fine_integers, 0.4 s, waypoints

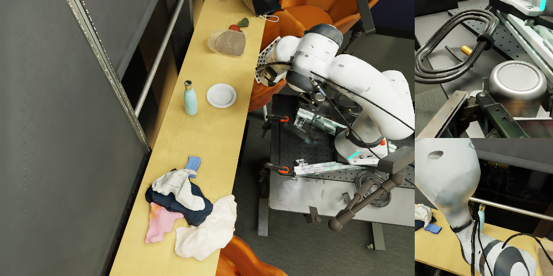R 126 -229 220, -81 46 -36, 49 87 0, 55. Camera 520 635 1394, 9 -44 -89, -99 -17 -1
12636,-22898,21955,-4935,-18952,-3429,5480

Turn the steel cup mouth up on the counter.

17930,-22818,27150,-5857,-20822,-2631,1520
